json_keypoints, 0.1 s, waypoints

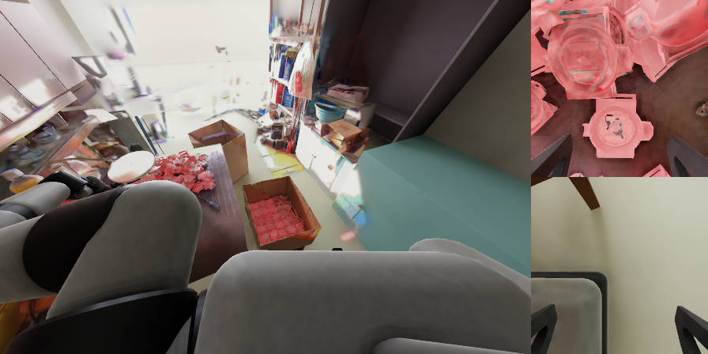R 240 -274 -282, 38 1 -93, 0 -100 -1, 89. L 407 608 38, 23 -15 -96, -56 -83 0, 72. Base. Camera 65 62 563, 69 0 -72, 1 -100 1
{"right": {"points": [195.1, -275.4, -171.1, 240.6, -219.9, -281.7, 240.1, -329.0, -282.9]}, "left": {"points": [379.7, 625.7, 153.5, 382.0, 569.7, 37.9, 432.9, 645.9, 38.4]}, "base": [0.0, 0.0, 0.000]}

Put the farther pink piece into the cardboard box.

{"right": {"points": [195.3, -275.0, -171.5, 240.0, -219.8, -282.5, 239.2, -328.9, -283.5]}, "left": {"points": [380.9, 625.4, 153.3, 381.7, 568.7, 37.7, 433.9, 645.9, 37.8]}, "base": [-1.3, 0.6, 0.001]}
